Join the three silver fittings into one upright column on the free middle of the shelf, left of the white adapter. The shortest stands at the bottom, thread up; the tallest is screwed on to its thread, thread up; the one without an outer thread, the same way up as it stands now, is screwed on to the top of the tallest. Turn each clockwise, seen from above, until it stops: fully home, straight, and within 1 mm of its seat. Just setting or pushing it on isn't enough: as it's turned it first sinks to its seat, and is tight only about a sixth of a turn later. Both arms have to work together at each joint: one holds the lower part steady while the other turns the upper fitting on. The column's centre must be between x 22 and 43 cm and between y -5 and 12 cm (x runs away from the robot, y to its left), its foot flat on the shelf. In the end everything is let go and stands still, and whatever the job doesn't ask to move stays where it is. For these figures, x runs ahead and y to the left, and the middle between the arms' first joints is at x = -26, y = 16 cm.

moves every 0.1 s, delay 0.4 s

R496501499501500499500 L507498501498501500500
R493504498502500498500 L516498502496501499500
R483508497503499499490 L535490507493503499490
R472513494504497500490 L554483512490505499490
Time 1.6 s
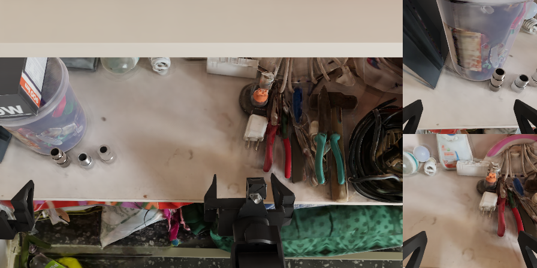C564 R515650304497536593600502502099e527647184 L405654304502540591600501497099e392647185

R464522491504497501482 L564478516486509499485
R462526489504497501489 L563480517482511499491
R460527489504496501482 L550485519479514502488
R460525489504496501489 L543494518474517504493e497486571
R462525489504497501483 L532504517470519507489e487479574
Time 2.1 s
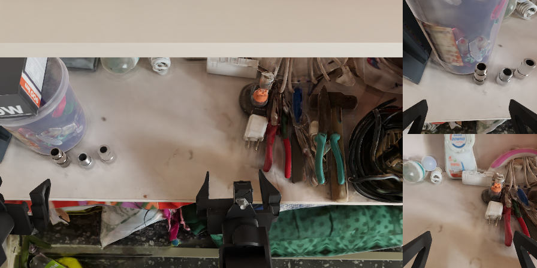C564 R509648305496526596600500504086e524648183 L417654305504557582600502494087e397648193

R461525490504497501491e494500499 L523508517470521512493
R464527491504496501489e499500503 L516510515473523514491
R465527492505494500495 L500514513479528523495e428401601
R477525495504496500500 L495514508484533521500e465420570
R480523496504496500500 L498511506491535516500
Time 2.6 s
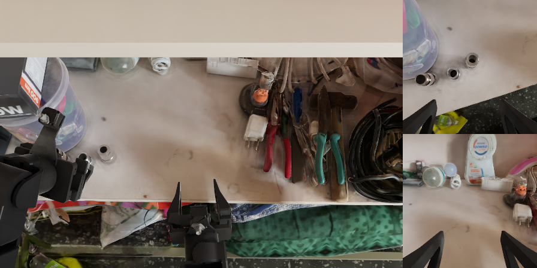C564 R492655303492512599600500508058e516648181 L441649311521587545594495466066e399640225

R483514498503497500500e505501510 L504512496493535509500
R488510501501498500500e508500512 L503514493494536508500e503467524
R492503502502497499500 L504508495496536508500e506461526
R500503502 L500500502501537510500
R501503500 L500503500500536508500
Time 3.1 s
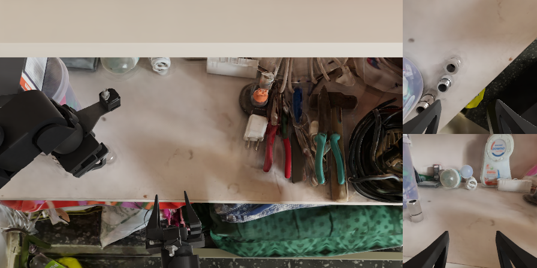C564 R480664300487501599599501513050e515649182 L446650315512599511560501420059e377607262

R500502500 L504508495498537508500
R500502500 L500508497500538508493e523466521
R500502500e511499506 L494504504502537508493e520466518
Re511499507 L479499513505537511490
L479503513504535507494
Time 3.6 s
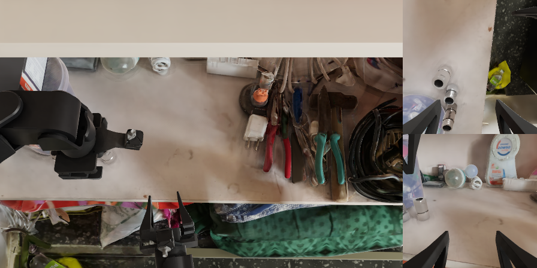C564 R477665300485499599599502515050e516649184 L448653311503600501494502400059e381592272

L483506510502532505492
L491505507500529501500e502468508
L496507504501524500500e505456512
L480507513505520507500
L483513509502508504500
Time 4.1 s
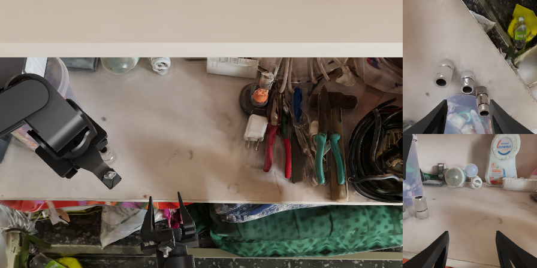C564 R478665300484500599599500516050e519649186 L440655315489599510434501425045e388583277

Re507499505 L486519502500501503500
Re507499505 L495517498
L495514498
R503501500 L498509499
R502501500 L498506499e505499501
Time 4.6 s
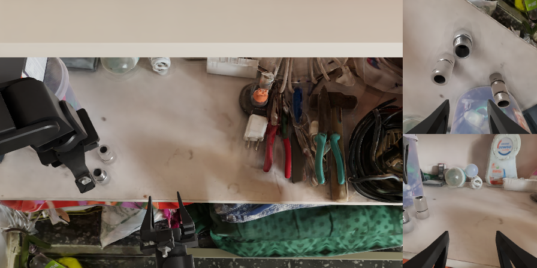C564 R477665300485500599599501515050e519649186 L435659321493598517412502452041e390570280

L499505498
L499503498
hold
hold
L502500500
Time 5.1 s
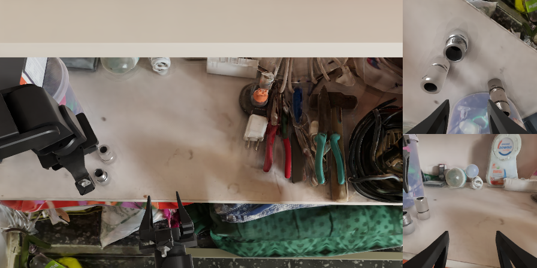C564 R477665301484499599599501516050e520648187 L434663321493598516413501451041e390572280

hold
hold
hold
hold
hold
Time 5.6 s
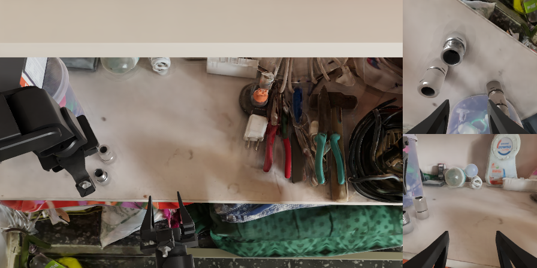C564 R477665301484500599599501516050e520648187 L434664321492598516413501451041e391572280

L503497498498500499500
L507495495495500498500
L513491491493501496512
L518488487492501495512
L518493485493500496513
L519498486494501496507
L516505489496501496500
L510509494
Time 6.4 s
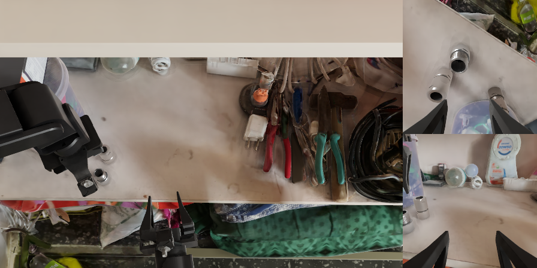C564 R477665300484500599599501516050e520648187 L437662319495599509413501451045e392570281

L505510495
L503510495e504503500
L503506497e504500501
L498504498
L498500501
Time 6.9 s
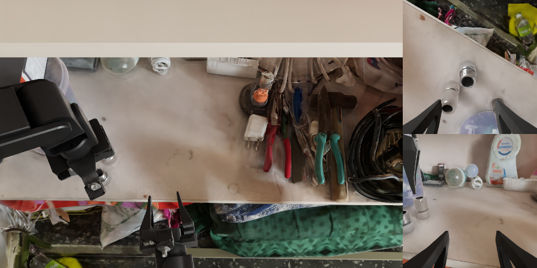C564 R477665301484500599599501516050e520648187 L442661314499600501413500451058e395570281

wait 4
L499502501
L499503500
L499509500
L498514499
L498518499
L500522495
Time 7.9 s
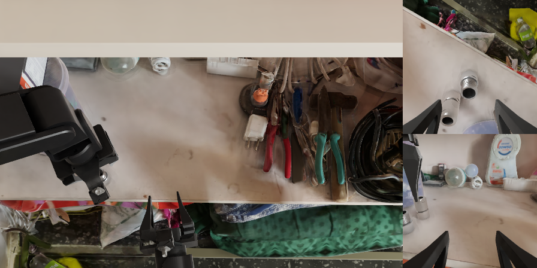C564 R477665301484500599599501516050e520648187 L443664313501600500413501451058e396571281

L501521494498501501492
L501517495499500501492
Re506499503 L501512497500500501492
Re506499504 L501510495
L502507496499501500493
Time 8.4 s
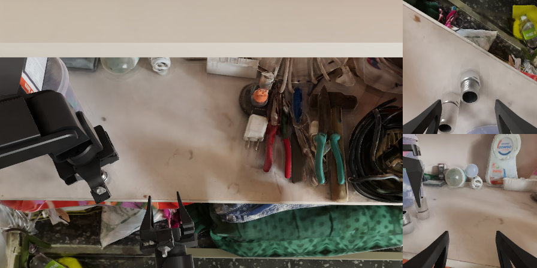C564 R477665301484500599599501516050e520648187 L443668314501600501413502451058e397573281

L501506496499501500494
L501505496
L501504496
L501505496
L501504496
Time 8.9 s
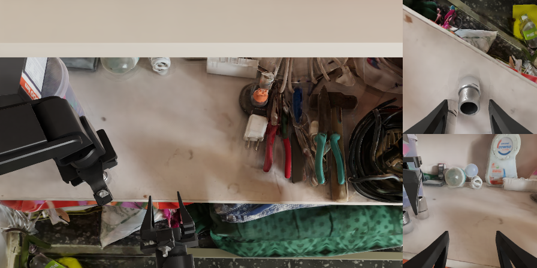C564 R477665301484500599599501516050e522648188 L443671314500600501413501451043e399575281

L501503497499500500495
L501501499499500500495
hold
hold
hold
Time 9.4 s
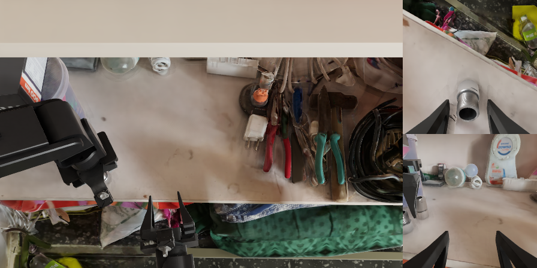C564 R477665301484500599599500516050e522648188 L443673313500600500413500451040e399575281

hold
L499500501500500500465
L499499500500500500465
L500499500500500500480
L500499500500500500480
L500500500500500500480
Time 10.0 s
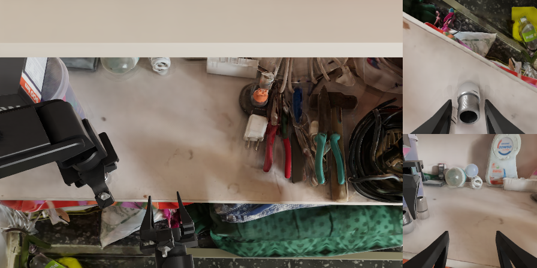C564 R477665301484500599599500516050e522648188 L443673313500600500413500451029e399576281

L500497500
L500495500
L506489501501497499490
L513482502501495499490
R500500502 L531476504500490498490
R500501503 L541473506500486498490
R499502508 L555477510501481496490
R498503512 L555485508500476496490
R498504516 L543500506499476497490
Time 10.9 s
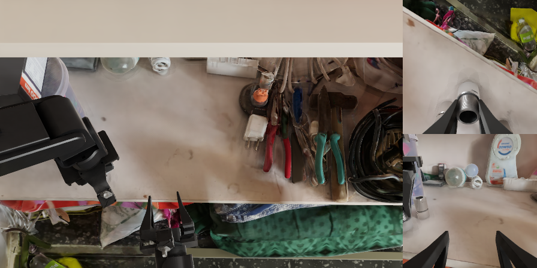C564 R477665301484500599599501516050e522648188 L443671313498600500415499448022e399575281

R496504517 L535506505498479498490e535509497
R496505515 L525507503498487499490e530500498
R497506513 L515508504501495503490
R499505509 L510504502
R499504507e502499510 L506504500
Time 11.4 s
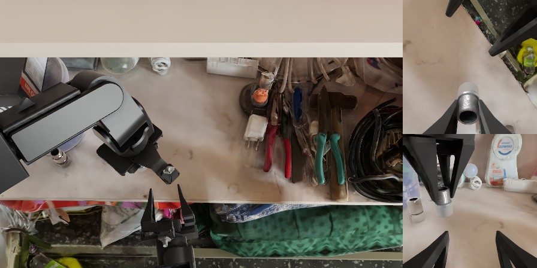C564 R477666305484499599599500516050e522648193 L467661316501600501439501421022e413582280

R500502504e503499506 L502502500
R498500502
R502501500
R502502500
R502502500
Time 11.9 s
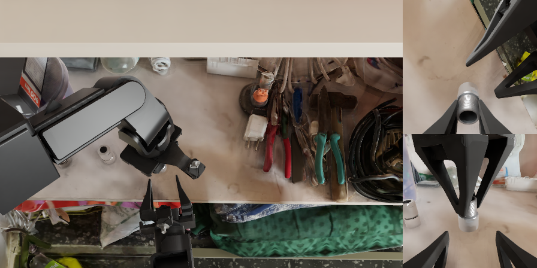C564 R476668310485499599599501515050e520648198 L474664316500600500446500416022e422582279

R502502500
R502501500
R502501500
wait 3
R500500502
R499500505
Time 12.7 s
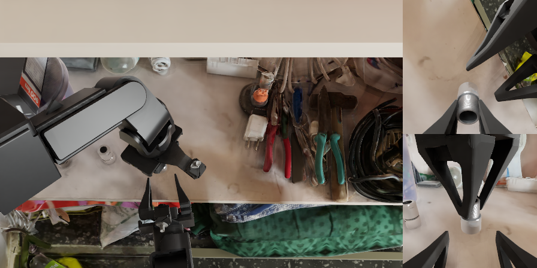C564 R476668310485500599599501515050e520648199 L475664316500600500446500416022e422582279

R498499511
R496497515
R495497516
R494498514
R494499510
R495498507 Le503494501
R497499503500500502492e501499506 Le503494501
R497499502500500502492e501499504 L498498502
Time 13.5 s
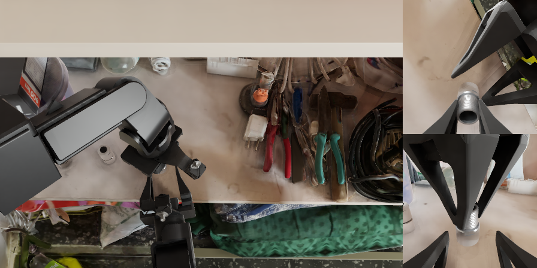C564 R476668315484500599599499516050e520648204 L474664316500600500446500416022e422582279

R495497501500499500495 L500495505
R498498501 L502495503
R498497500 L501498501
R498497500
R498498501501500500493
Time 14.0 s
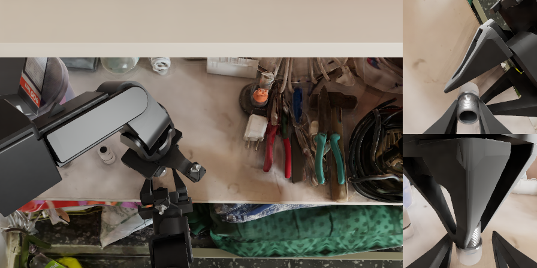C564 R475668318484500599599501516042e520647206 L474666315500600500446500416022e423582279

R499499500500500500493
R499498501500500500495
R499498500
hold
hold
